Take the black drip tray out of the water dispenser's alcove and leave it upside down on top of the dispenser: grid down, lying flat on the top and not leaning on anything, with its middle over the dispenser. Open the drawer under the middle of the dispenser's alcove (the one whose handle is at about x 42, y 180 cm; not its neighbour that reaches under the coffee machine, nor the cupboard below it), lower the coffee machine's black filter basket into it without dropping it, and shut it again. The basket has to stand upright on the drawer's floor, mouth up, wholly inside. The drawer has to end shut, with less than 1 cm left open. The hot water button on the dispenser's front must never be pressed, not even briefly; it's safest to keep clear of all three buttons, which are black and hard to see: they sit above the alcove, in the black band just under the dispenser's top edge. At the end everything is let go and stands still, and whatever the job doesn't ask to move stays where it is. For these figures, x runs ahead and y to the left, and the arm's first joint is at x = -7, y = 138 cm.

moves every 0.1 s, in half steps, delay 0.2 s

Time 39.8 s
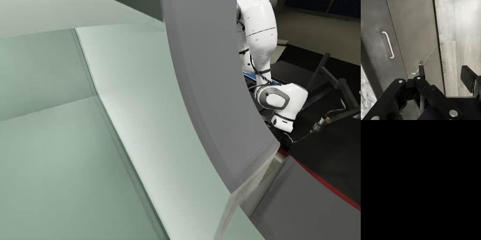C541 R590675385469591471588539528058e571533475

R409448525500548488500
R410448522500546488500
R433466526501532494500
R457482530500520500500
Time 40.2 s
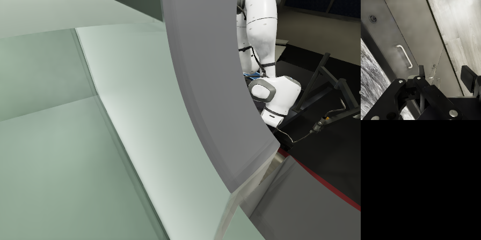C541 R578666383472593478595530506058e578529484

R478496533502510503500
R489506535504506502500
R491508534504506502500
R493508533504504502500
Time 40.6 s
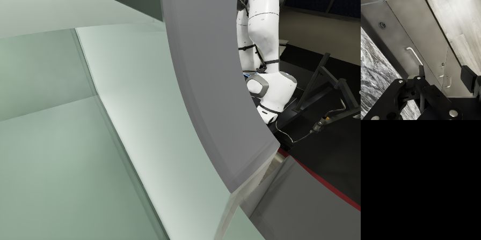C541 R572662383473594479596527497058e583527487

R494506528
R493502519
R496498509
hold
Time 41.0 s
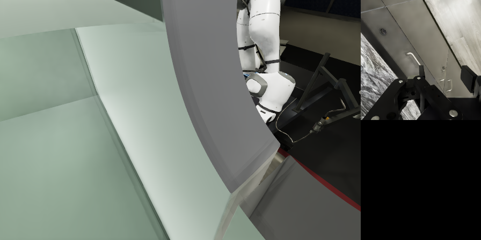C541 R571663386472594481596528495058e585527488

hold
R502500496
R502502496
R502502496
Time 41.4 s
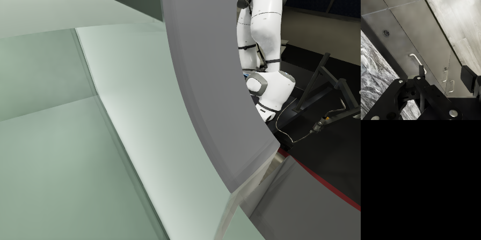C541 R571663387470594481596529495058e587527490

R502502496
R502502496
R502502496
R502502496
R502502496
R502502496
R502502496
R501500497
R500498496
hold
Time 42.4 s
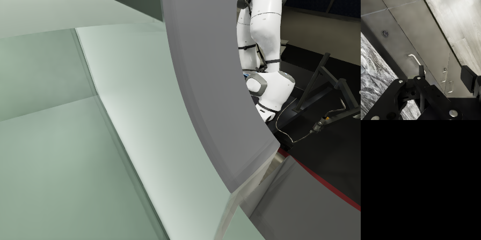C541 R571663387471594481596528495058e586527489

hold
hold
hold
hold
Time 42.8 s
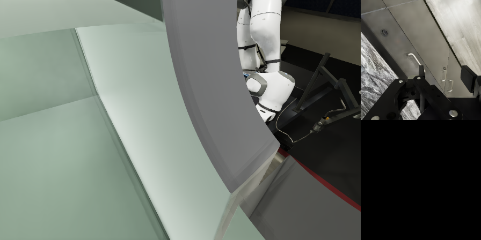C541 R571663386472594481596528495058e586527489

R489522490500492507469
R482542479499484513469
R473566465496480517472
R474584455497478514482
R477592449498478511491
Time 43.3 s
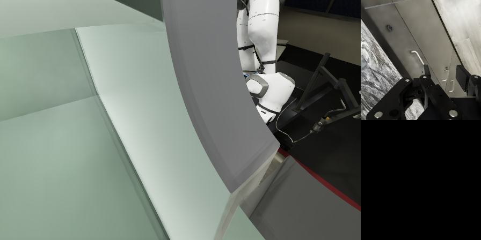C541 R569665385467592478594534502040e581528487

R479596445496478512500
R481596441495476515500
R484592441495476518500
R484590441495476518500
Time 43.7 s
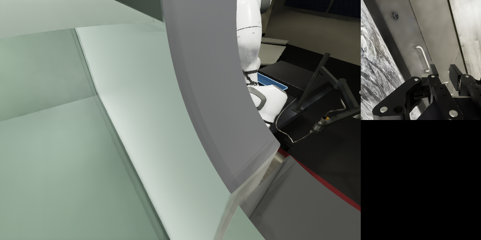C541 R563676380463588472589542514026e564535476

R481590441493474519500
R481586444493474519500
R479588445493474519500
R479590445493476519500
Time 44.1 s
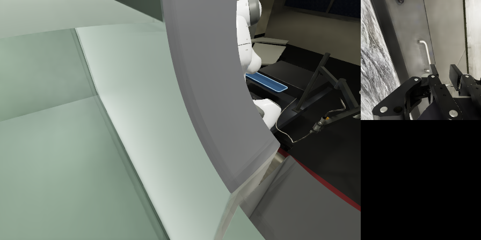C541 R559688373459584465582551526026e553545465

R481588444493476519500
R481590444494480516500
R478590443493482514500
R481578448492486510500
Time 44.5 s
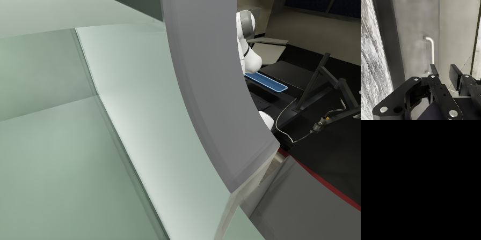C541 R554699366456579458572559536026e547555457

R480574451494490506500
R480568454495494503500
R482560457
R487554461
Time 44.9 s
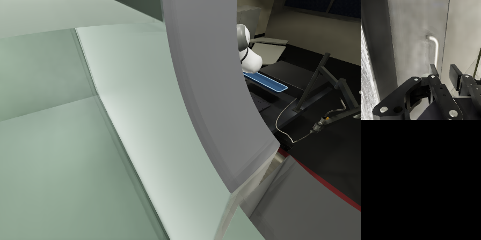C541 R549710360455576453566563540026e543566451

R493546467
R497540473
R500534478
R503528482
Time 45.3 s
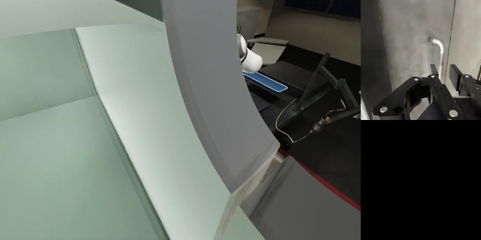C541 R545717355455576453566564539026e541574448

R504524483
R505522485
R505522485
R506522487
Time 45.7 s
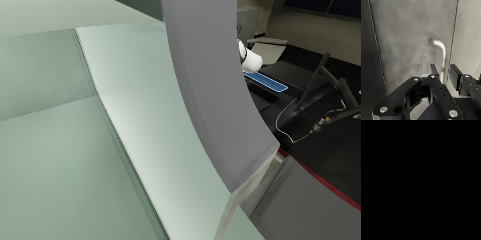C541 R543720353454575453566564539026e540577446

R508520490
R512516492
R514512496
R517508496
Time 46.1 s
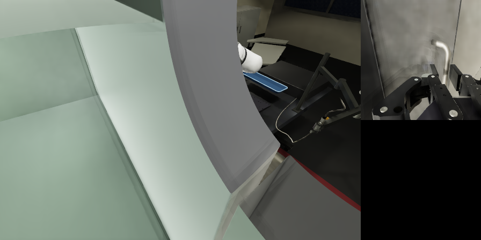C541 R542722352454575453566565538026e540579446

R515506498
R512506497
R508504497
R504502500
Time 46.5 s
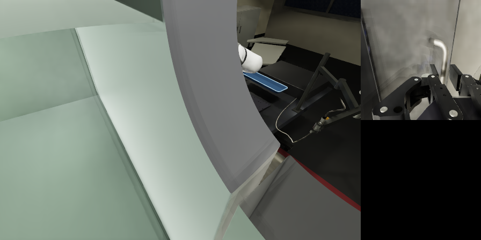C541 R543723351455575452565564540026e540580445

hold
hold
hold
hold
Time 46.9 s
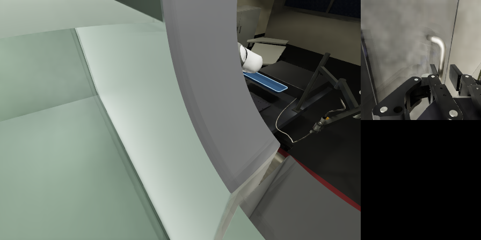C541 R544723351455575451564565541026e541580444

hold
hold
R496500498
R491504494
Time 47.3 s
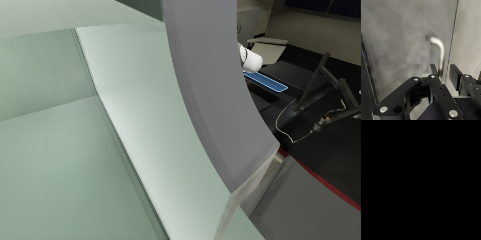C541 R544723351455575451565565540026e541580444

R491504494
R494504494
R498504497
R499504498500500500474
R499504498500500500474
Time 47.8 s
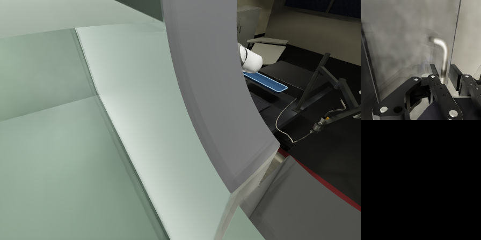C541 R543723350455575451565565540026e541580444

R499502498500500500477
R500502500500500500487
R500500500500500500492
R500500500500500500492
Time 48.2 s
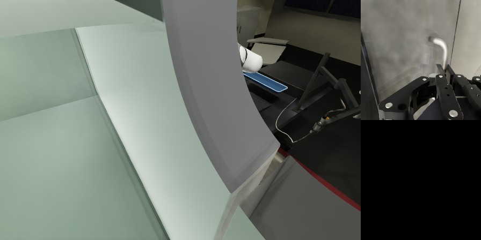C541 R543724350455575451565565540008e541581444

R500500500500500500492
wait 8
R508500505
R518500510
R535500521
R551500531
R577500546
R601500561
R596500557
R605500564
